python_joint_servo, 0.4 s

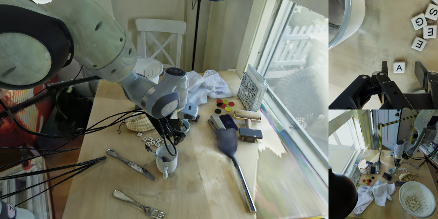R joints 2 39 5 -111 -8 149 14, 607 76 31, -1 0 -100, 1 100 0, 45. Camera 322 -356 694, 36 64 -68, 86 -51 -2
arm.servo_j([0.028, 0.683, 0.087, -1.930, -0.146, 2.597, 0.251])
arm.gripper.move(0.045)

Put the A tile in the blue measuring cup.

arm.servo_j([0.020, 0.735, 0.092, -1.890, -0.152, 2.614, 0.225])
